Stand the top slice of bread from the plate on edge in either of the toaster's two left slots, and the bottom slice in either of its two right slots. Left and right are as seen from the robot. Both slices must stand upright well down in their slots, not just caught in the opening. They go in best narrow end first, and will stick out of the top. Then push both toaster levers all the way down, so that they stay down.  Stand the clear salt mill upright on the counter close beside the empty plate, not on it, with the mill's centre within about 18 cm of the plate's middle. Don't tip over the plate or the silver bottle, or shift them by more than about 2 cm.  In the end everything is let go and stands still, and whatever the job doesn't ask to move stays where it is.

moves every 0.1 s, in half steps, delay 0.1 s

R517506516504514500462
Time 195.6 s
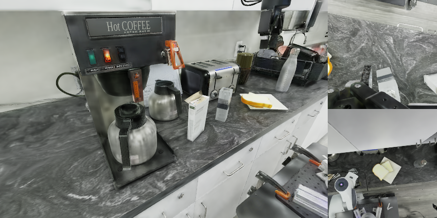C530 R587526386505599485427493432088e656457301

R532512531511530500462
R548520545515542500466
R561522551518548499475
R564522548520550500484
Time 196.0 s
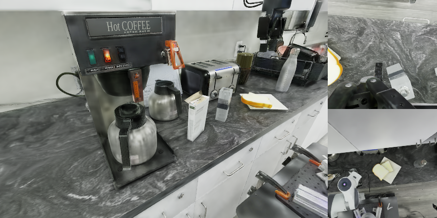C530 R590528391503599488419496442061e656458300

R565520546520550500494
R564518543522550501500
R564518543522550501500
R564518543522550501500
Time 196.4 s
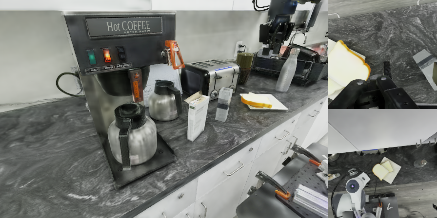C530 R599531399502600496407500463050e655458297

R566518544520550500500
R566518544520550500500
R564520543520550500500
R564520543520550498500
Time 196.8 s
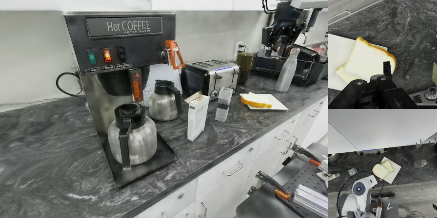C530 R607534407501600504401502488050e654459294

R564520543520552498500
R546512529516536498500
R542510525514534497500
R538508523514532497500
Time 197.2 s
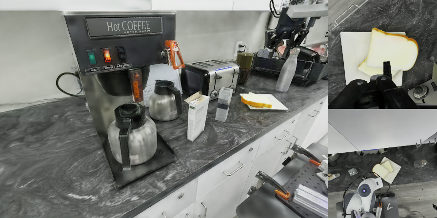C530 R615537414503599511401502511050e652459293

R537508525514530497500
R530506517510522498500
R527506514510520498500
R522504514508518497500
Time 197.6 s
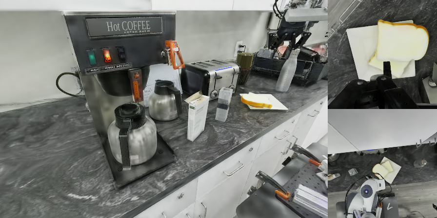C530 R619539417505599515403501524050e651459292

R522504514508518497500
R520504513508516497500
R520506513508514497500
R520506513508514497500
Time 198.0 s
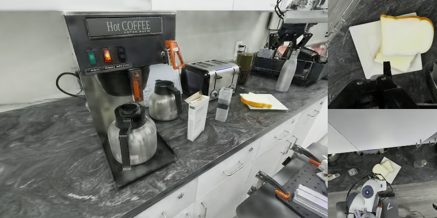C530 R622539419506598518405500531050e650459292

R520506513506514496500
R517504512506512496500
R512504507504508495500
R508502506503504497500
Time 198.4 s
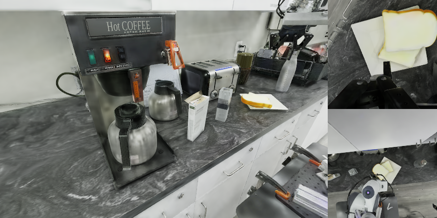C530 R624540421507598520407499537050e649459292

R505502502
R505502502
R505502502
R505500502
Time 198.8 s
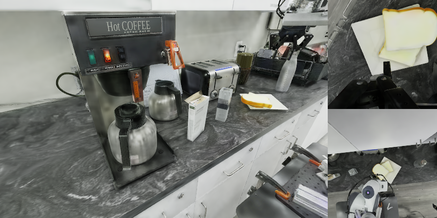C530 R624540421507598520407499537050e649459292

hold
hold
hold
hold
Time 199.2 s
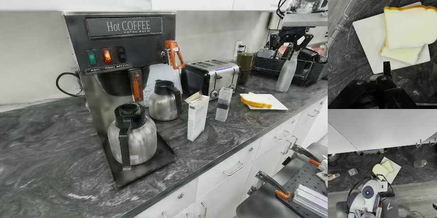C530 R625540421508597521407500538050e648459293

hold
R507522518501504498500
R514544539501510498500
R520564555501512498500
R516558548499510497500
R515562555499512497500
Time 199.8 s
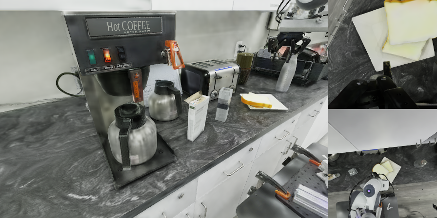C530 R627546427510597522409500542050e647458297

R516562559501512498500
R519566567501514498500
R515554555501512498500
R516554559501512498500
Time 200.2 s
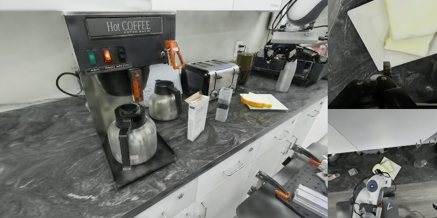C530 R630555433512597523412500547050e644455306

R515556566501512498500
R518560573501514498500
R515550561498512499500
R515554566498512499500
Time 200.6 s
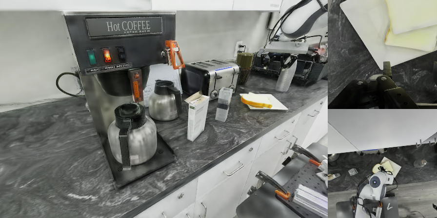C530 R633563440514596524415500552050e643454317

R515558570501514498500
R519564576502514496500
R516554564501512498500
R515560566501512498500
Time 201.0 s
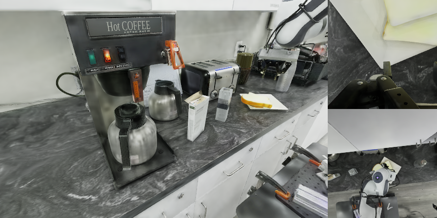C530 R636571448517596524418500558050e642455329

R516562568501512498500
R519568572501514498500
R518580564501512498500
R518590558501510498500
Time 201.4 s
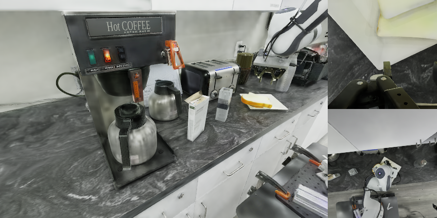C530 R638580455519595524422500562050e641457341

R517578547501506498500
R515576535
R514572528
R508560521
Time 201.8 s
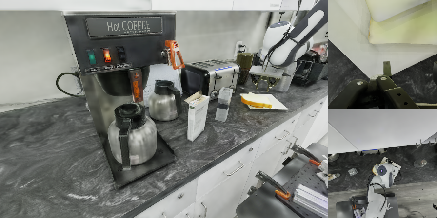C530 R639594460519595524423499564050e642462353

R506548516
R495534507499498497500
R486522496499496497500
R476516490499484497500
